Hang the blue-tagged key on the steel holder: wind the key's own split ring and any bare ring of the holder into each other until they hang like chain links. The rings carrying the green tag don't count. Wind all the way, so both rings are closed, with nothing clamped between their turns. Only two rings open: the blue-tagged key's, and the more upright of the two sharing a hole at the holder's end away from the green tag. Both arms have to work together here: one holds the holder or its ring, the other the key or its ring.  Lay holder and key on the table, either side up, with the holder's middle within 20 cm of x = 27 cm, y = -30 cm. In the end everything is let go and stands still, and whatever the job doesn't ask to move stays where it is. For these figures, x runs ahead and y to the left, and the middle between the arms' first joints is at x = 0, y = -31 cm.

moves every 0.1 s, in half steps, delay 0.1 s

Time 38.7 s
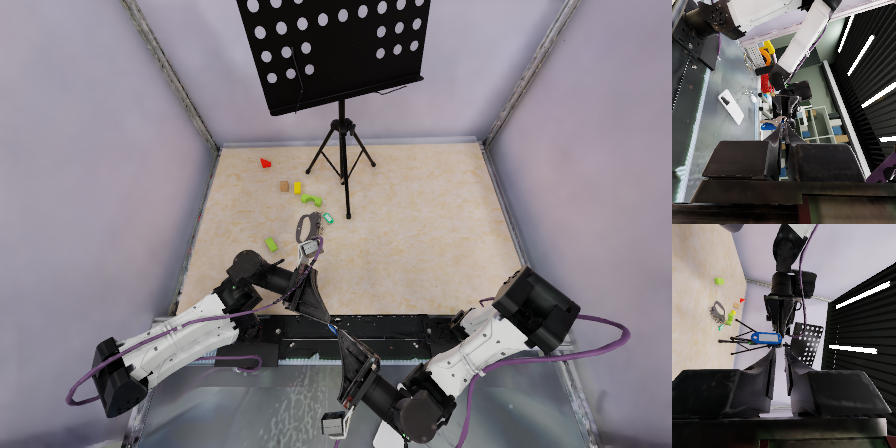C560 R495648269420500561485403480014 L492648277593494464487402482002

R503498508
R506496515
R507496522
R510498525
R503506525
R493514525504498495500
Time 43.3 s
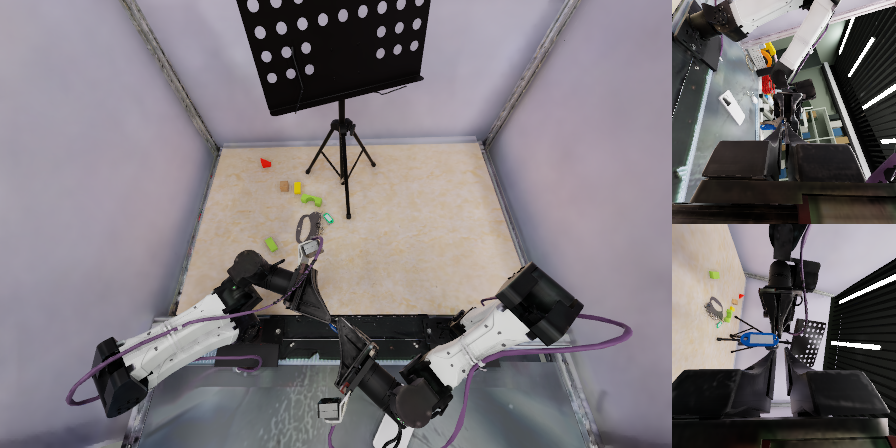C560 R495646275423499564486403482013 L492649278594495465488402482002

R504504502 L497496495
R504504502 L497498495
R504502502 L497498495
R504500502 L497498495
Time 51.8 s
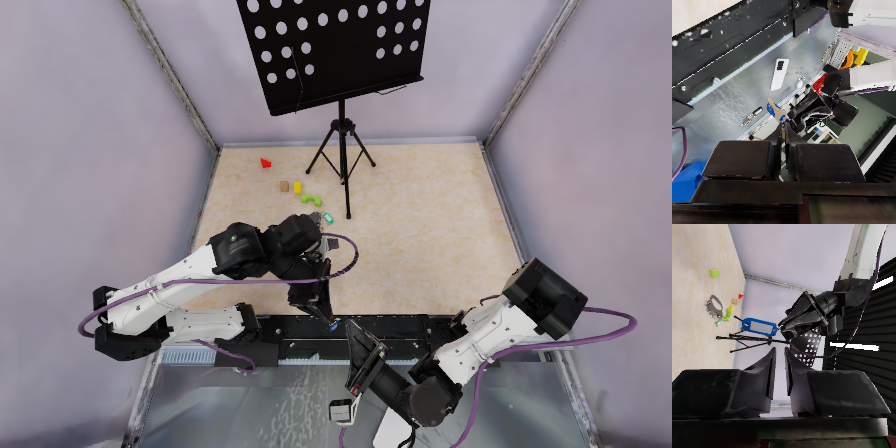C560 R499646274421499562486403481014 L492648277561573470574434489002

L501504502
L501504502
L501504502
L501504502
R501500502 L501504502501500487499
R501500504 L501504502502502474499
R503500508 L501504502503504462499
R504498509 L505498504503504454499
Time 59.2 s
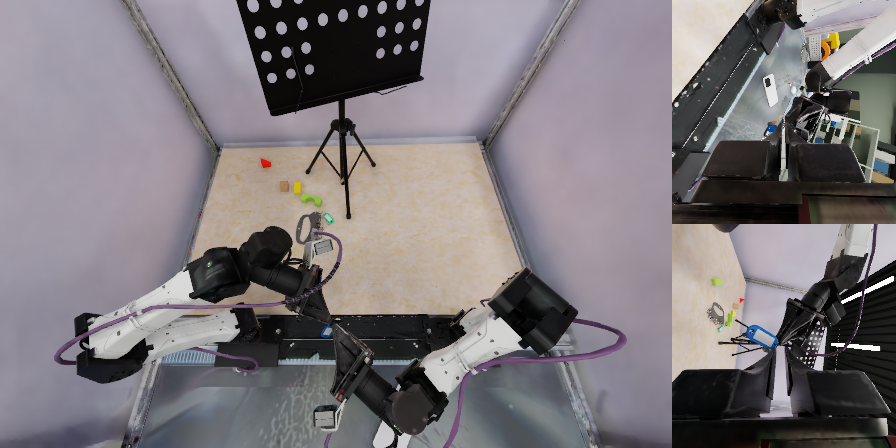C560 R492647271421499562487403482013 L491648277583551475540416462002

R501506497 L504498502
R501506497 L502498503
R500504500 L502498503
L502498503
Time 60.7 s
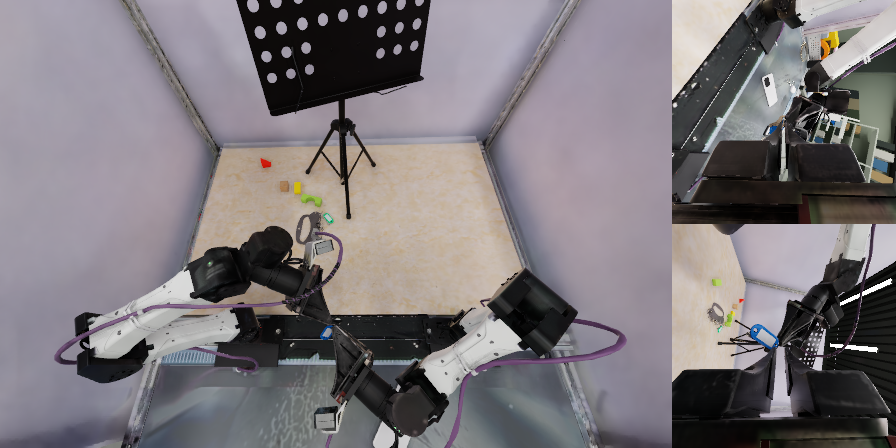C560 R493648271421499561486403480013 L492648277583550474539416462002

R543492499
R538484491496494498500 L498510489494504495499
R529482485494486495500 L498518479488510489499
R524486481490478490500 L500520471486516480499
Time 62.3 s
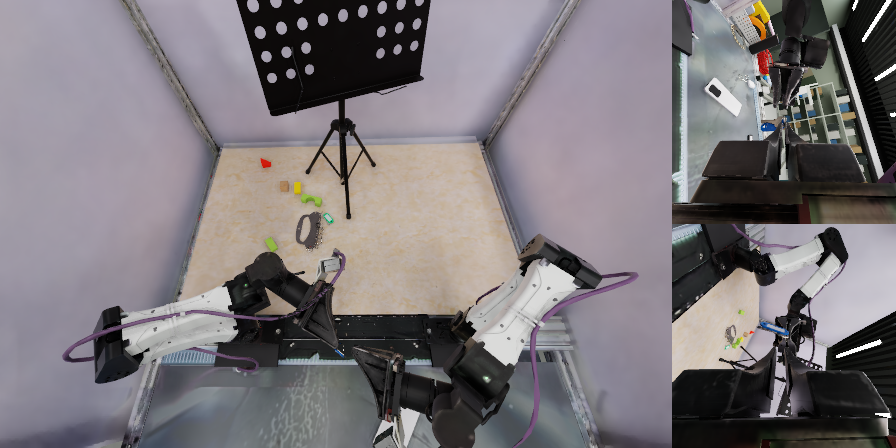C560 R503648259405526520470408476013 L497648264582496443479405478002

R497480478486484497500 L500504486491506484499
R490480485488490501500 L495502489495502489499
R486480490488494503500 L495506493497500495499
R481478494489498505500 L497520495493498505499
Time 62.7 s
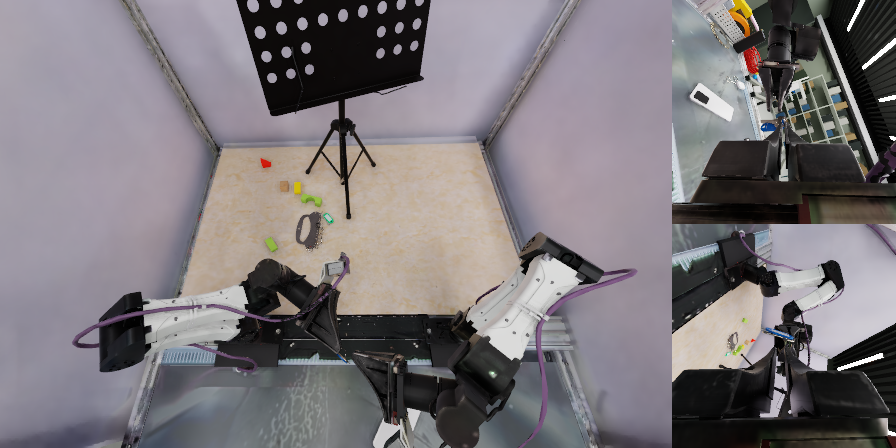C560 R503649256405530512468409475013 L497645263578487439468407480002

R483476497490500507500 L501528497492498510499
R484472499490502507500 L502534499492496513499
R489466498490502510500 L504530499493496512499
R491464497488502511500 L504518502494496509499
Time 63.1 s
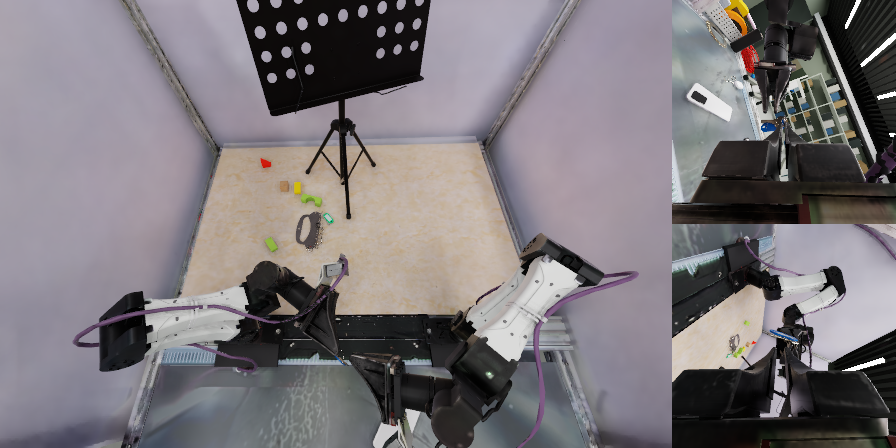C560 R502651256406532511466409475013 L496647262578487439470406481002

R492464498488502511500 L505510504496496505499
R492464498488502511500 L506506505496496505499
R492466498490502510500 L505504504
R494476499493502507500 L504502502
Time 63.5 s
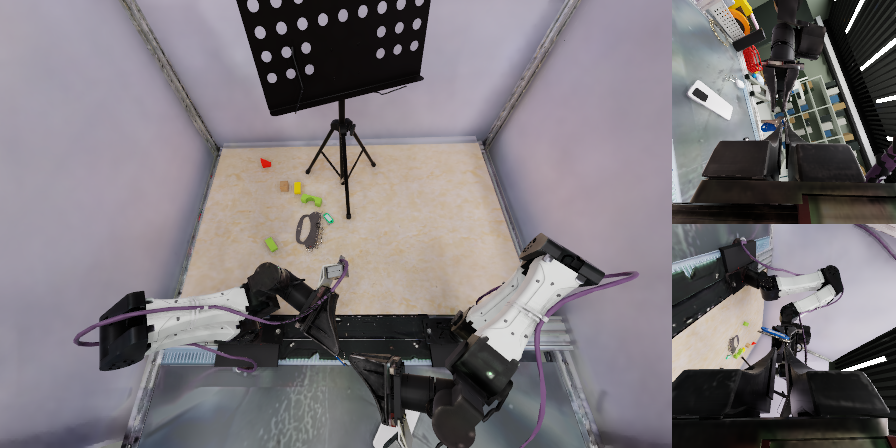C560 R501648256405530511468408478013 L497648262579488440472406482002

R497488499496500505500
hold
hold
R501504502
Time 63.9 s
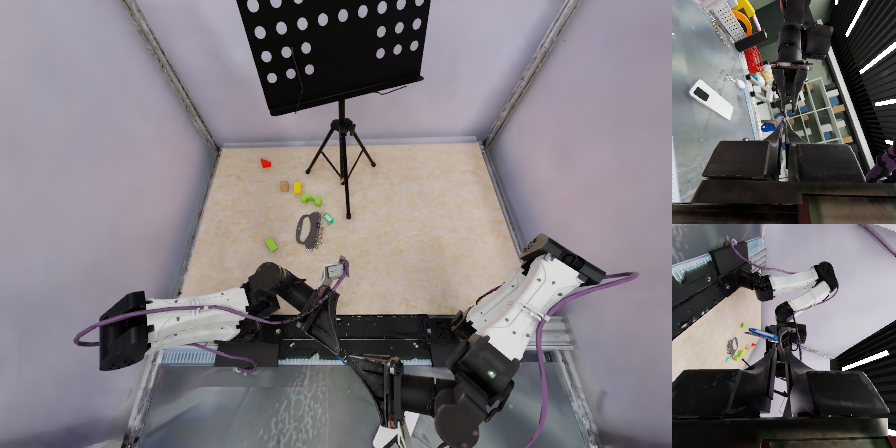C560 R500646255404528510471406480013 L497649263580488441473405483002

R501506502
R501506502
R501506502
R501506502
R501506502
R501506502
R503506501
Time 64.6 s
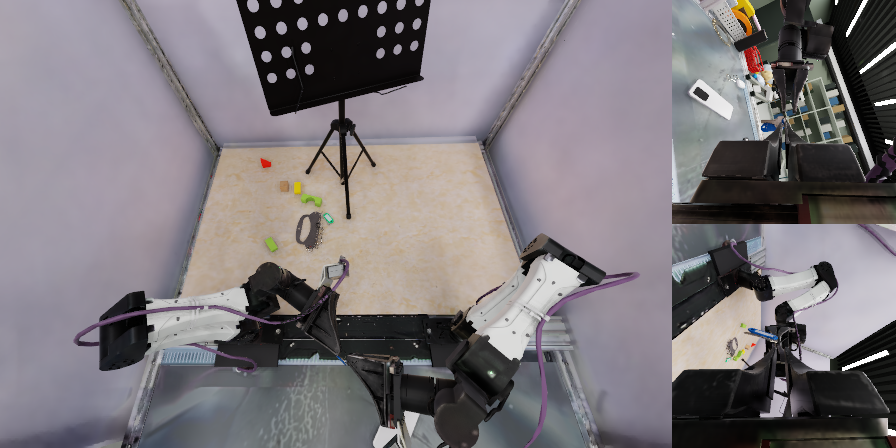C560 R500646256404528510471406480013 L497649262580488441473405483002

R502510503
R502512503
R502512503
R499512503
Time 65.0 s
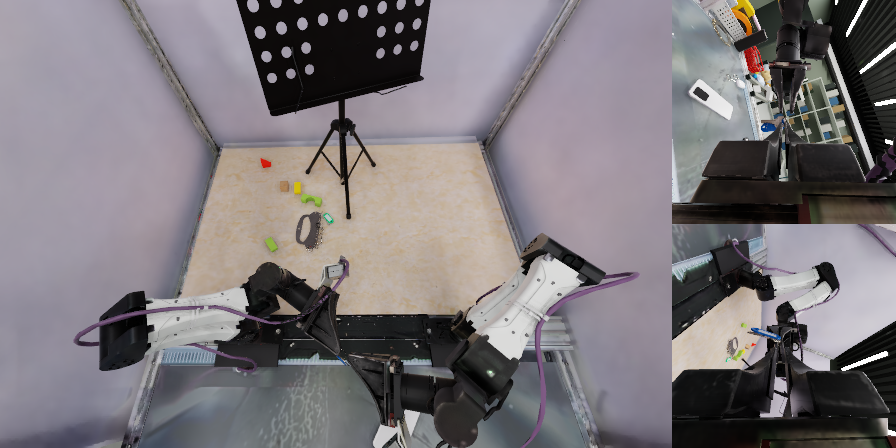C560 R501647256405528510470407479013 L497649262580488441473405483002

R496508501
R493506500
R492504498
R491504497
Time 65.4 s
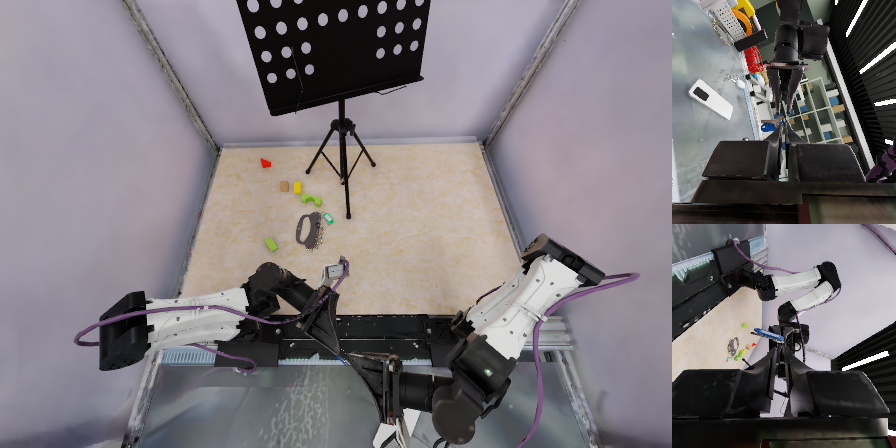C560 R500648257404528510471406480013 L497649262580488441473405483002

R491508497
R488510496
R491510497
R492510496
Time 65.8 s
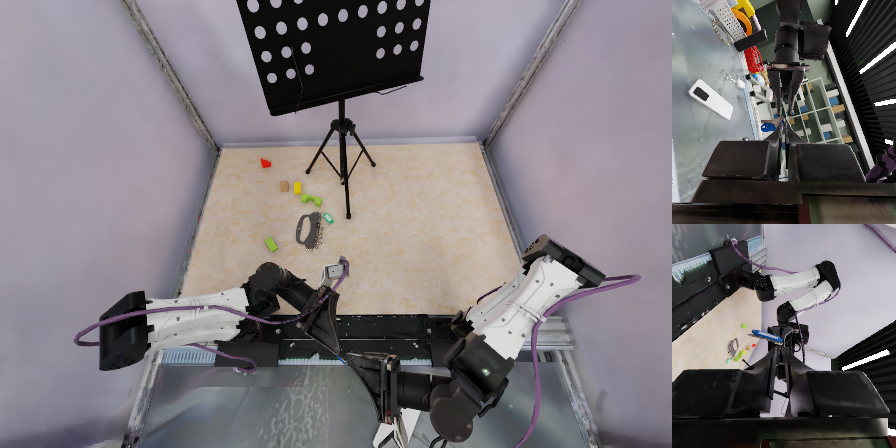C560 R499648257404527510471406480013 L497649262580488441474405483002

R497508495
R497508495
R498510497
R498510497
R498508497
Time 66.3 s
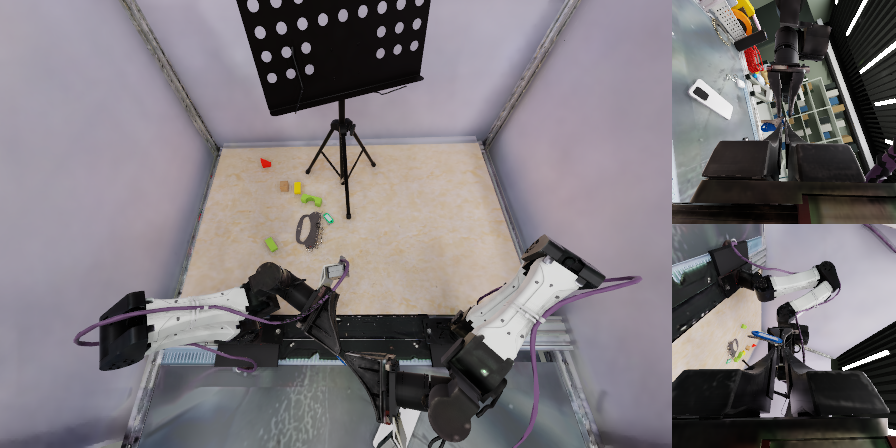C560 R499648257404527510471406480013 L497649262579488440474405483002

R499504498
hold
hold
hold
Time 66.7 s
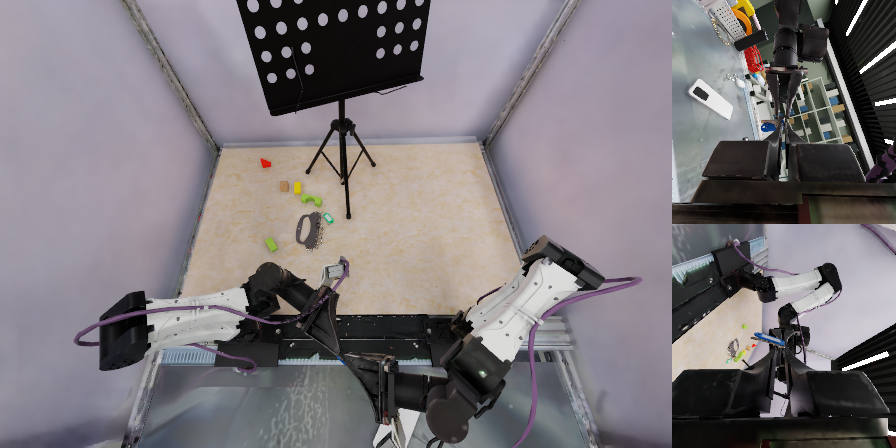C560 R499649256405528510470407480013 L497649262579489440474405483002

R500498500500500500495
R499496498500500500495
R499496498500500500494
R500498500499502498495
R500500500501502497495
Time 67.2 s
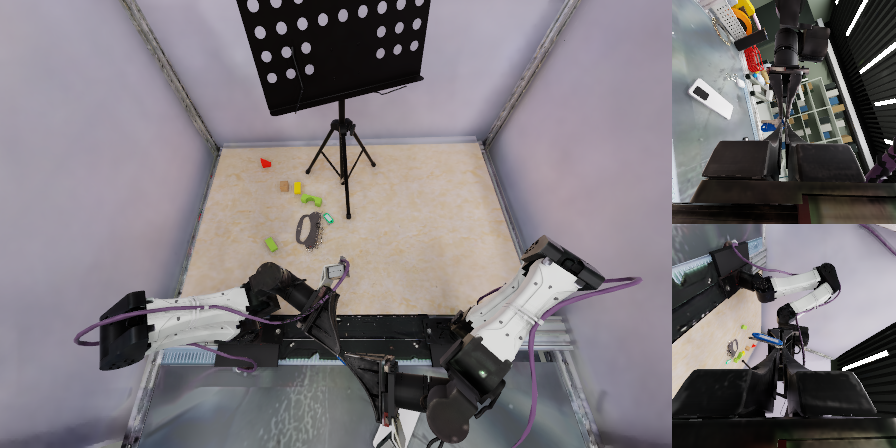C560 R498649256404527510471406480006 L497649262579489440474405483002

hold
hold
hold
R500500500501502497505
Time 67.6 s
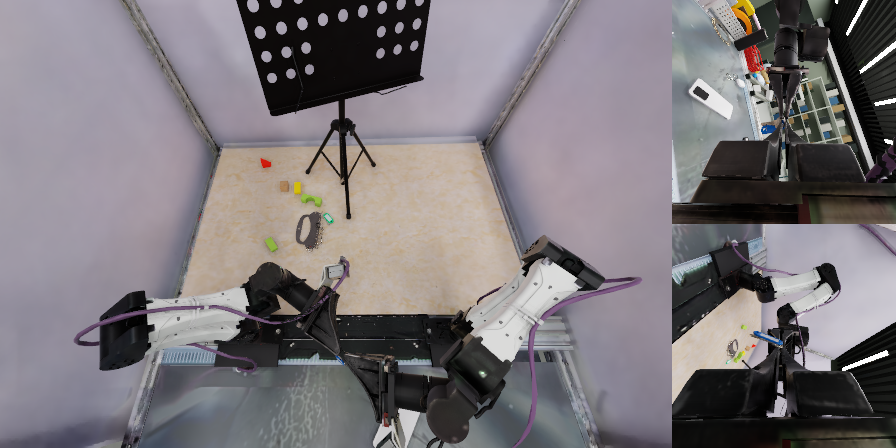C560 R498649256404527510471406480004 L497649262579489440474405483002

hold
hold
hold
hold
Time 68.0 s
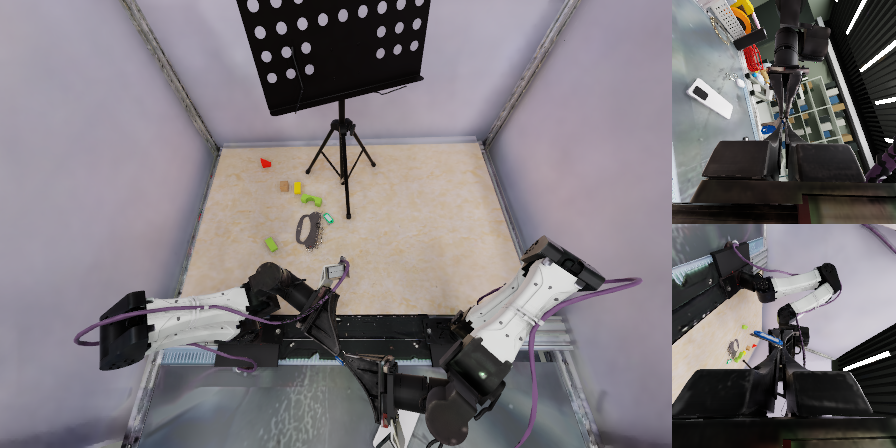C560 R498648256405528510470407480004 L497649262579488440473405483002

hold
hold
hold
hold
hold
hold
hold
hold
R502500503501500502490
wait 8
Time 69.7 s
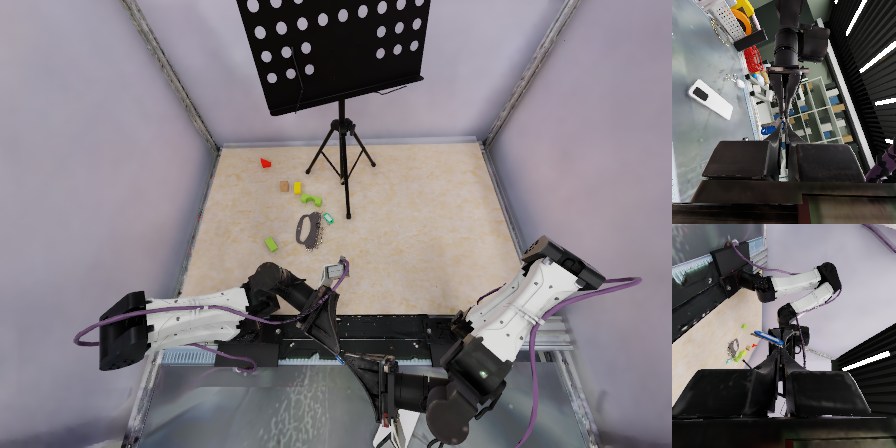C560 R498648256405528510471407480003 L497649262579488440473405483002

hold
hold
hold
L497500499502500499514
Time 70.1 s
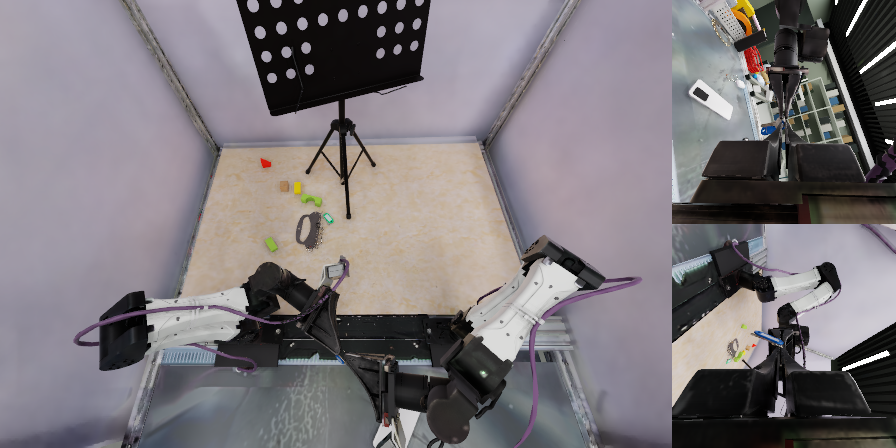C560 R499648256404528510471406480003 L497649262580488441473405483002

L497502499502500499509
L497502499502500499507
R498496497 L498506497
R498498497 L498506497
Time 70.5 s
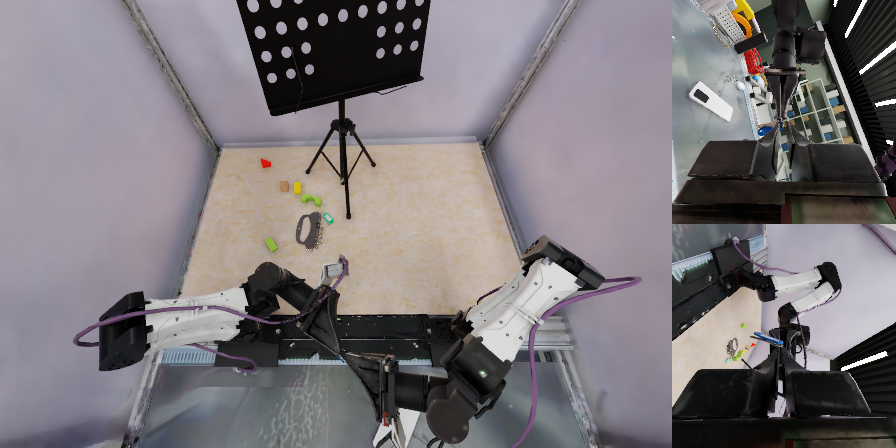C560 R499649256405528511470407479003 L498648263580488441473405482010

R498498497 L498506497
R498498497 L498506497
R498498497 L498506497
R498498497 L498506497
R498498497 L496504498
R498496497 L498504497
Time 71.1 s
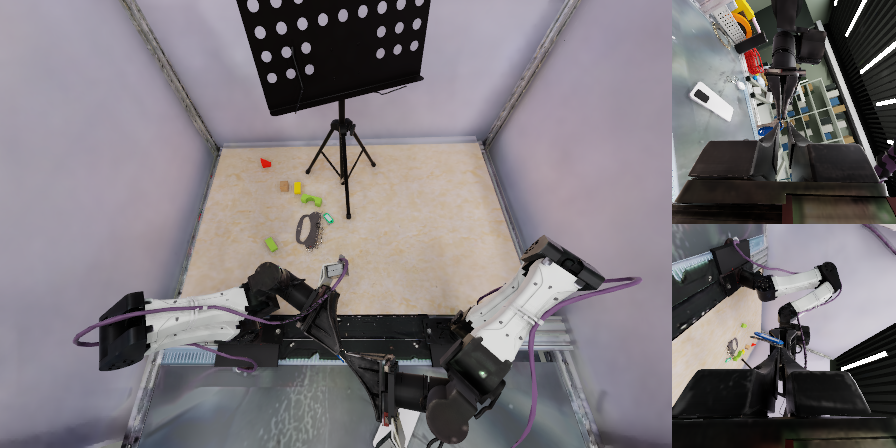C560 R499649256405528511470407479003 L498648263580488441472406482010

R499496498 L499504498
R499496498 L499504498
R499496498
R499496498
R499496498
R499496498
R499496498
R499496498
R499496498
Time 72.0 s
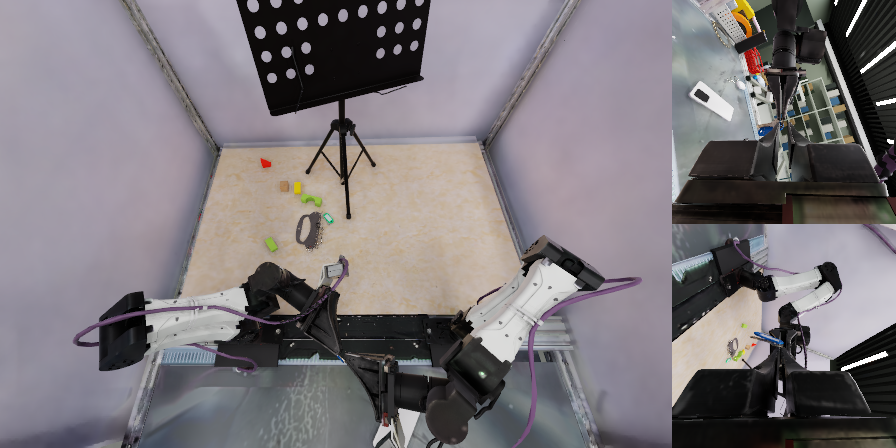C560 R499649256405528511470407479003 L497648263580488441473406482010

R502496499495486496498
R502496499491474494498
R503496501487462492498
R506496501487456492498
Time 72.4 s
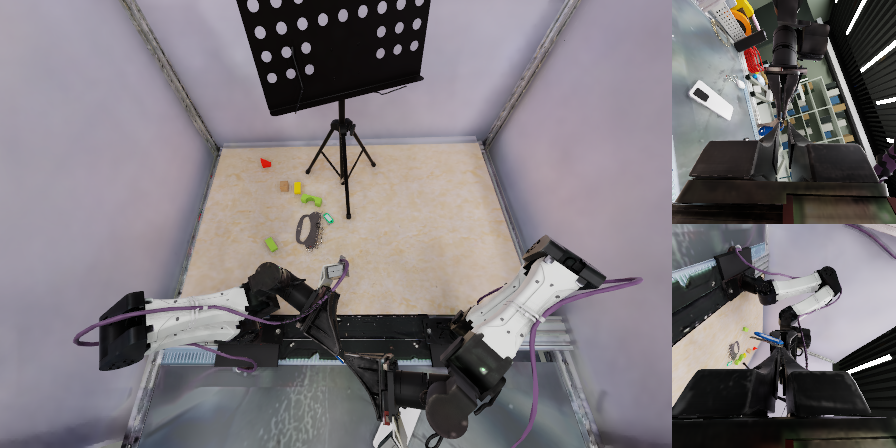C560 R498648256405530502470406482003 L497648262579488440472406482010

R504502499492452491498
R505510497496450491498 L501504502
R505516494498448489498 L500504500
R507518493499448491498 L500506500
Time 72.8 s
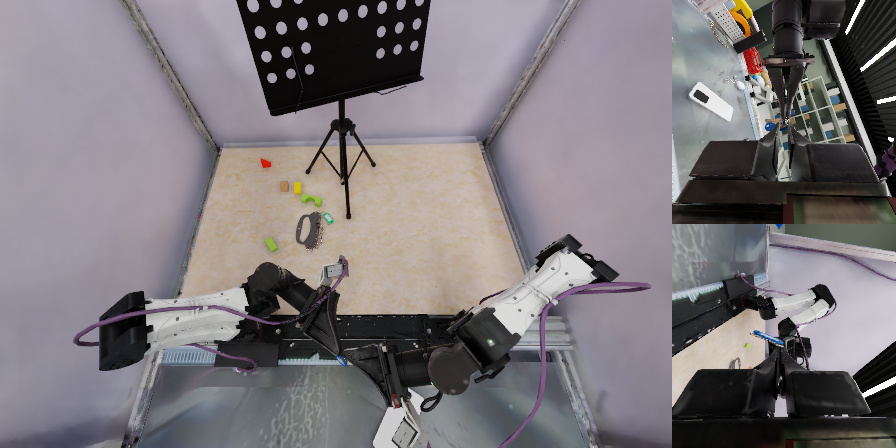C560 R499646258408532479470406486003 L497648262579487440471406481010

R506518491499448491498 L500506500
R506518491497448492498 L500504500
R508516490496446491498 L500504500
R509514489494446492498
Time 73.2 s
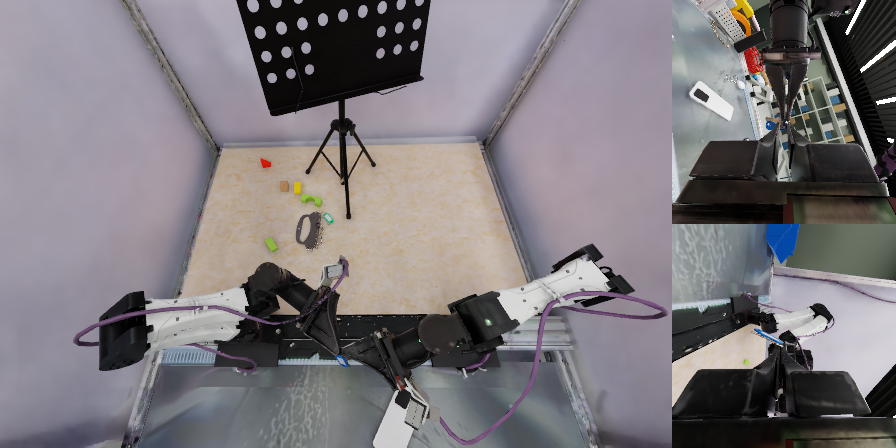C560 R499647258416534458470406485003 L497649262580488440473405482010

R509508489494446492498
R510504486493444493498
R509504484495456496498
R510502483500470500498
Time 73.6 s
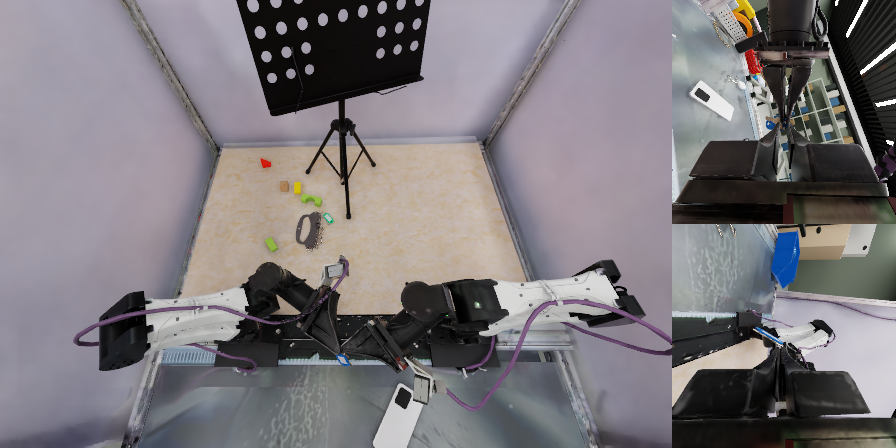C560 R499647259428535440468407484003 L497649262580489441473405482010

R511504485502482503498
R511506488504488502498 L502496503
R509504489501490502498 L502496503
R509504489501490502498 L502496503
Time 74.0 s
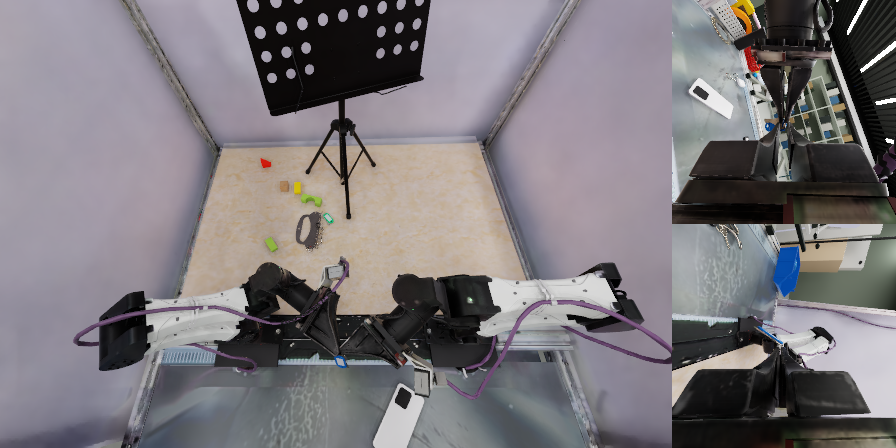C560 R499648259431535437468407483003 L497649262579489440473405483010

R506502491501492502498 L502496503
R505502494501494502498 L502496503
R503502498 L502496503
L501496502
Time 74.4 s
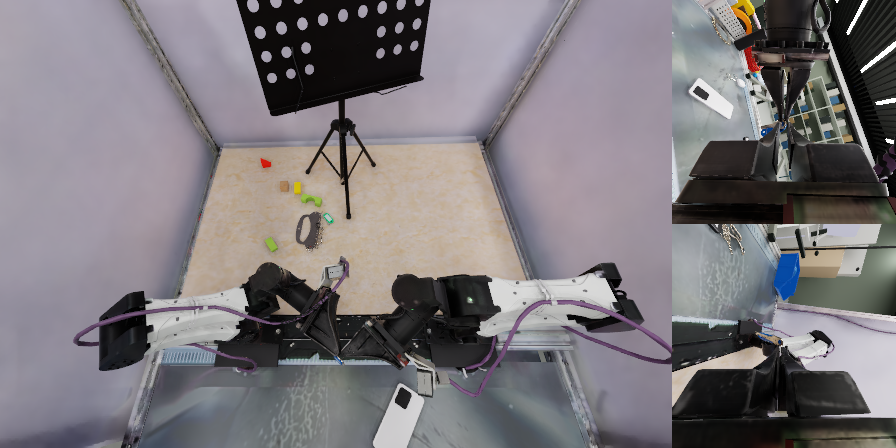C560 R500648257433535435470407481003 L497649262579489440473405483010

L501496502
hold
hold
hold
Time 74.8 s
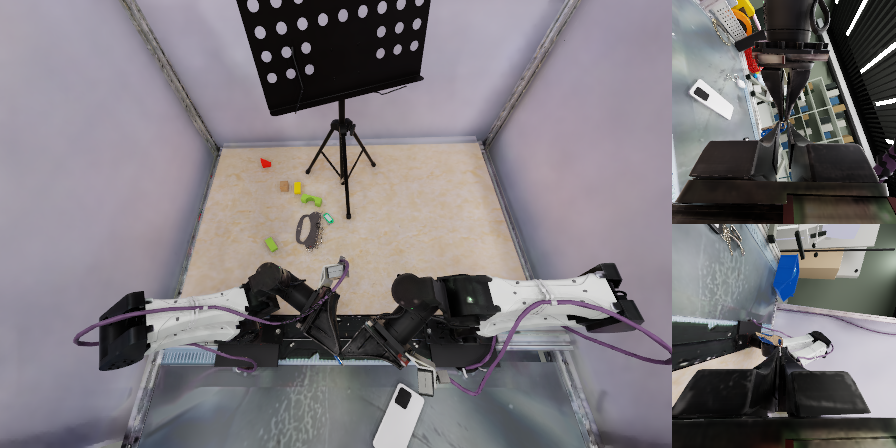C560 R500648257433535434470406481003 L497649262580489441473405482010

hold
R500504500501500509498 L500498500501500509500
R500504500502500518498 L500498500502500518500
R500504500504498527498 L500498500504498527500
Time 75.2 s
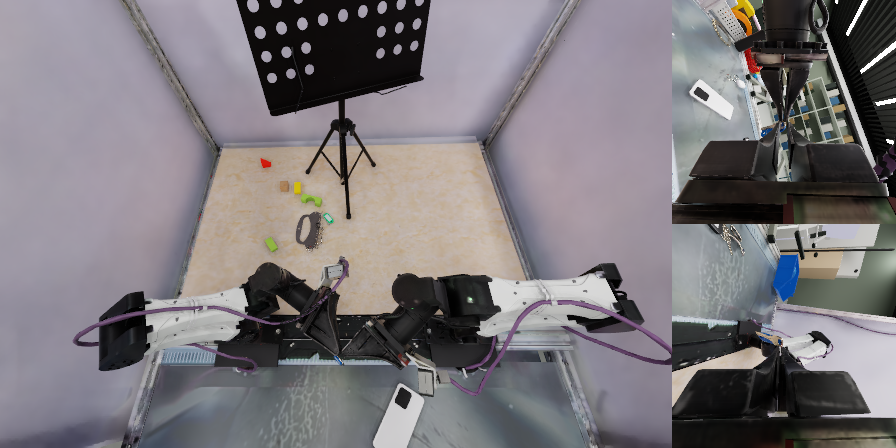C560 R500648257433534434471406481003 L497649262580489441474405482010

R497498499505498533498 L501496502505498533500
R496502501505498533498 L503500501506498537500
R497506499506498530498 L502506499505500540500
R496510498505496528498 L502510499504498541500
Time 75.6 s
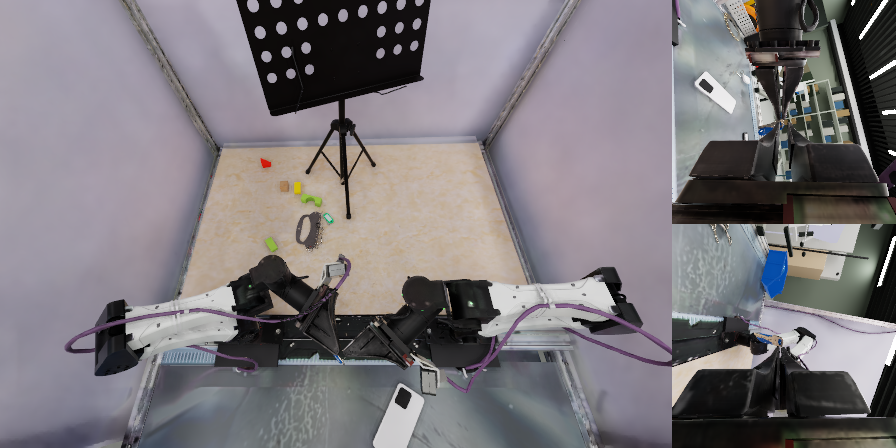C560 R500647258428523435489403478003 L497647262581502441488403480010

R494508499505498528498 L500510500504498538500
R494508499504496531498 L499510498504498538500
R496504498505496533498 L499508498505500540500
R497502499504498524498 L499508498503500529500
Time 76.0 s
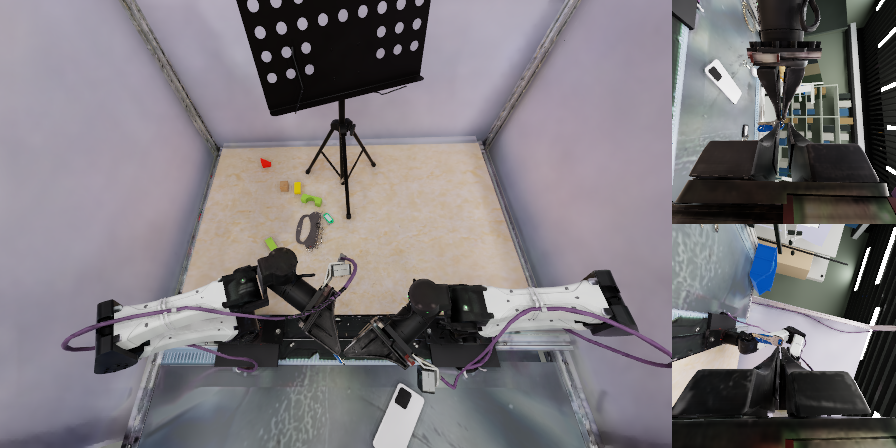C560 R500648258426513434505403475003 L497647262580517443505403478010

R497498499503498515498 L497506499504500519500
R496500501500500507498 L494506499502502511500
R496498501 L494504495502504506500
R494500502 L494496495
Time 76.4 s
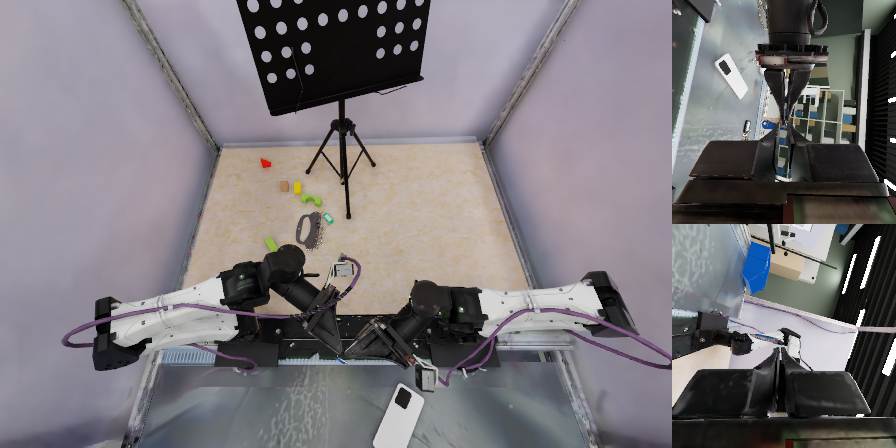C560 R501648257426510433510404475003 L497649263580524445513404477010

R494500502 L497494495
R495500503 L497494495
L497496495
L497500495
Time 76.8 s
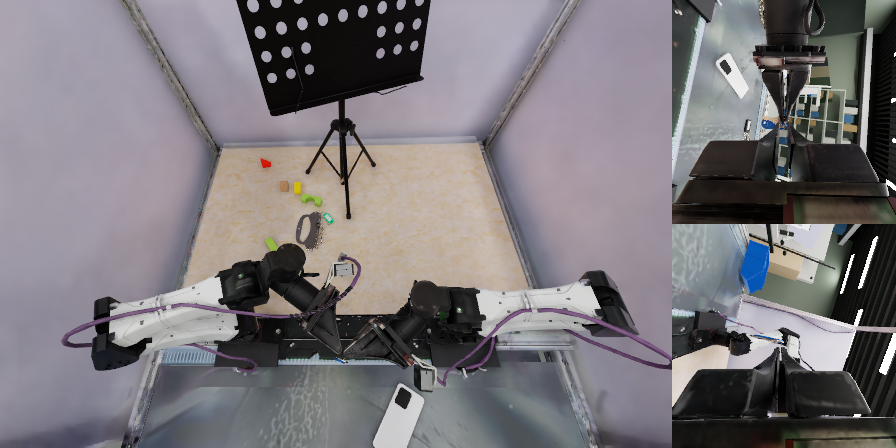C560 R500649257426509433511404475003 L497648263580525445513404475010

L497500495
L498498497
L498498497
hold
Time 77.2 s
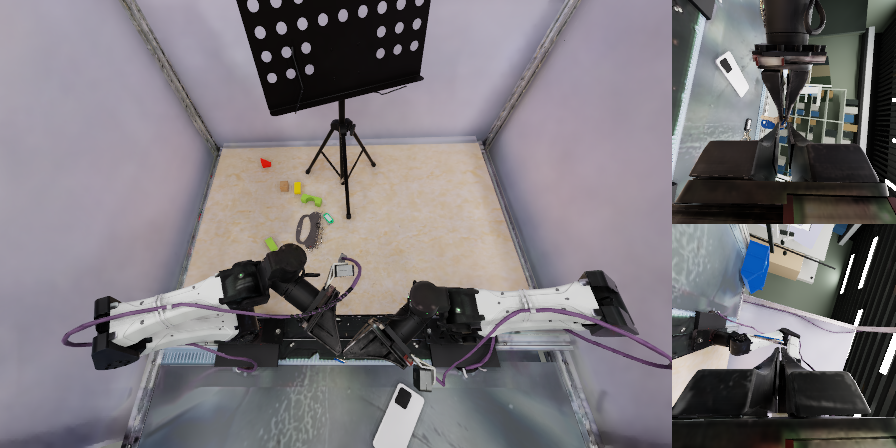C560 R500649257426509433511404475003 L497648263579525444513404476010

hold
hold
hold
hold
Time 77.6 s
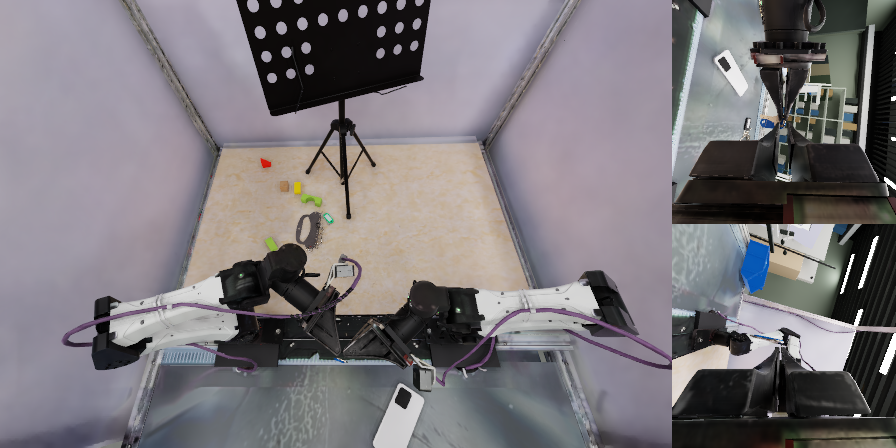C560 R500649257426509433511404475003 L497648262578525443513404476010

L502498499
L505500497
L504500495
L507500495
L507500500
L507500503
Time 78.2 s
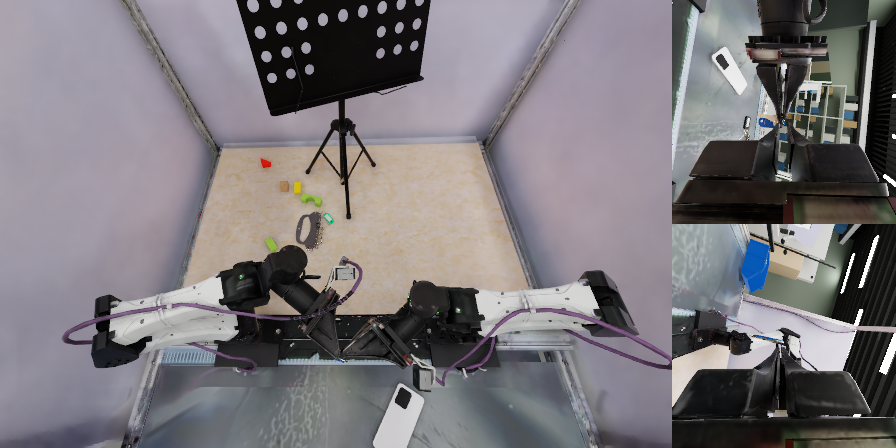C560 R500649258426509434511404475003 L496648261577525441512404475010

L509502506500494500500
L509502506500492500500
L509502506500492500500
L507502507498494501500
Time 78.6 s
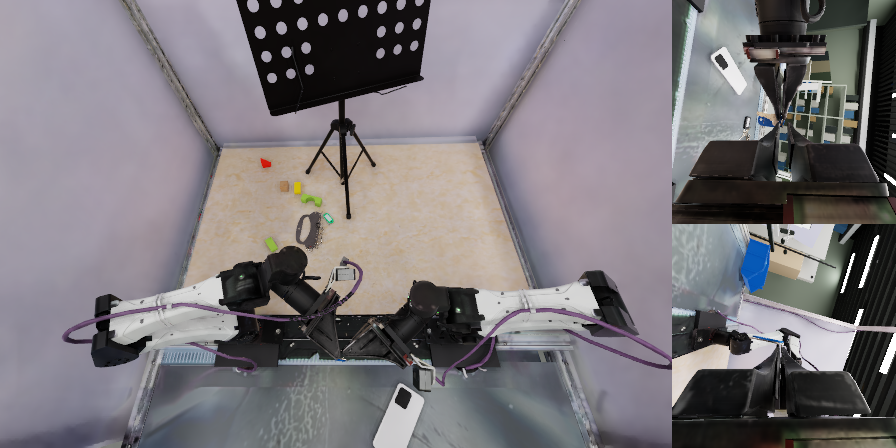C560 R500649258426509434511404475003 L497648261577525442512404476010

L506502505
L505502507
L503502505
L503502505
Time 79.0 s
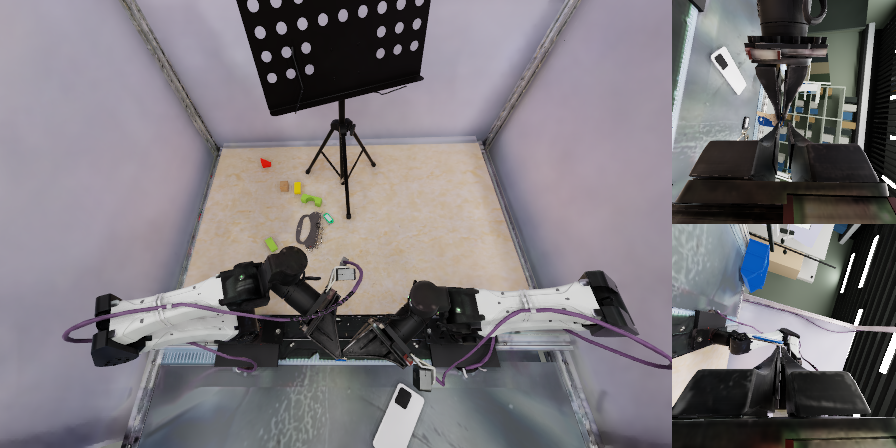C560 R500649258426509434511404475003 L497648261578525442513404477010

L502504503
L502504503
L501504502
hold
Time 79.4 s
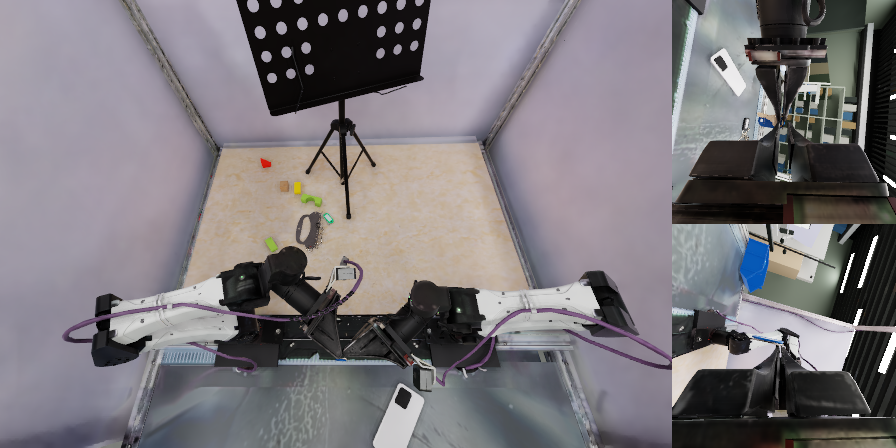C560 R500648258426509434511404475003 L497648261578524443512404476010

hold
hold
hold
L496504498
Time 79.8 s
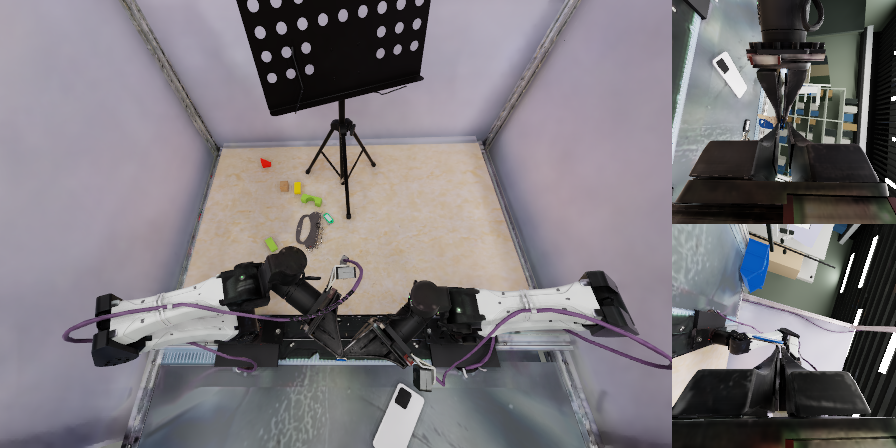C560 R500648258426509434511404475003 L498648262579524444512404476010

L496504498
L493504497
L492504496
L491504494
L488502493
L489502495
L492502496
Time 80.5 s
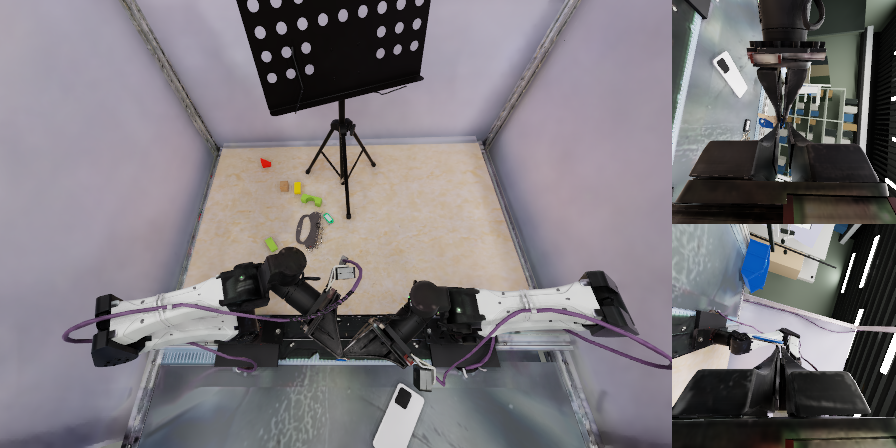C560 R500649258426509434510404475003 L498648261579524444512404476010

L492502496
L492502496
L492502496
L492502496
L494502495
L495502496
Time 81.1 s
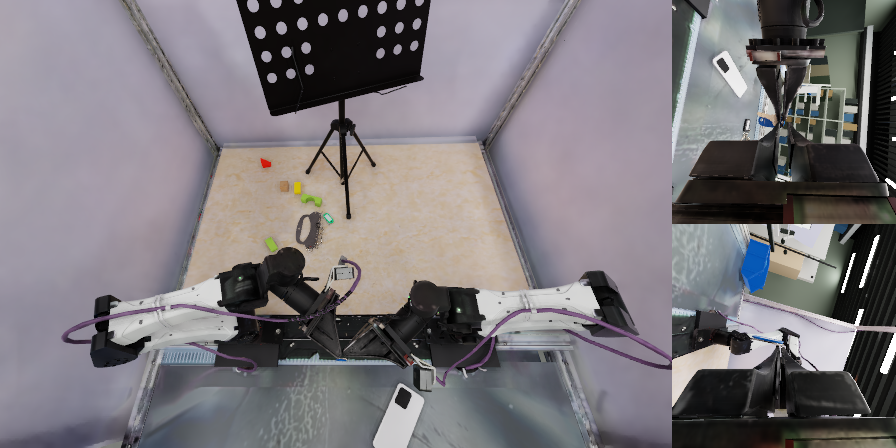C560 R500649258426509434510404475003 L497648261579524444512404476010

L498504497
hold
hold
hold
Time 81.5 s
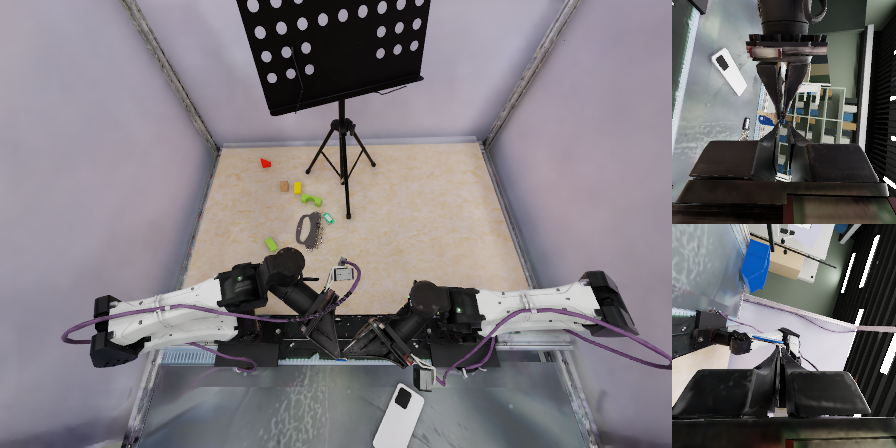C560 R500649258426509434510404475003 L497648261579524443512404476010

L501502502500500500495
L501502502500500500495
L501500502500500500494
hold
hold
